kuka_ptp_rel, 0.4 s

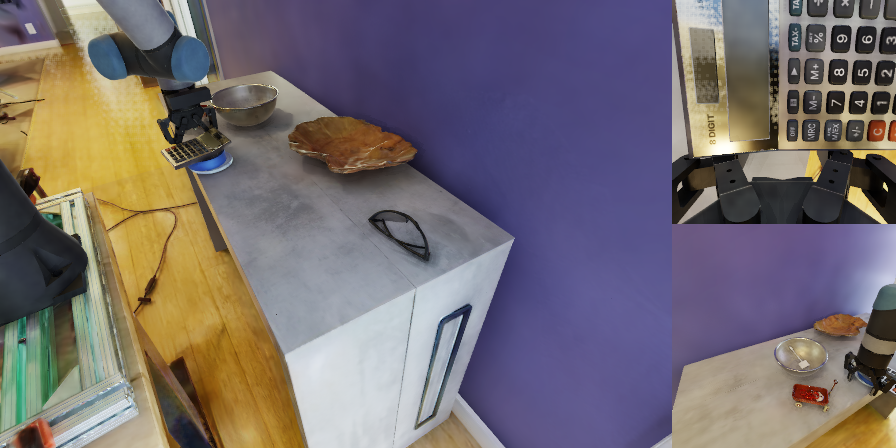R joints -147 -62 124 -150 -91 117, 332 371 17, -1 -2 -100, -99 -10 1, 60. Camera 197 -531 436, 39 66 -64, 84 -54 -4

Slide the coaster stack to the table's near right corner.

PTP_REL {A1 -3.24, A2 -1.53, A3 3.11, A4 -1.61, A5 -0.05, A6 -3.24}
GRIP(60.0)
